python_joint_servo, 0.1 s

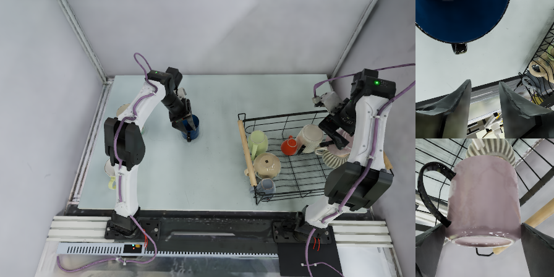R joints -18 93 103 -90 2 -61, 264 -432 238, 15 -9 -98, 67 -73 17, 85. L joints -18 124 115 -78 22 -30, 358 105 138, -5 -39 -92, 21 -90 38, 31. Camera -174 -3 966, 51 4 -86, 2 -100 -3
right.servo_j([-0.317, 1.628, 1.795, -1.572, 0.039, -1.071])
right.gripper.move(0.085)
left.servo_j([-0.315, 2.158, 2.014, -1.364, 0.387, -0.520])
left.gripper.move(0.031)

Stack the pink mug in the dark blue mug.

right.servo_j([-0.271, 1.630, 1.846, -1.563, -0.082, -0.932])
right.gripper.move(0.066)
left.servo_j([-0.309, 2.058, 1.939, -1.340, 0.521, -0.585])
left.gripper.move(0.032)
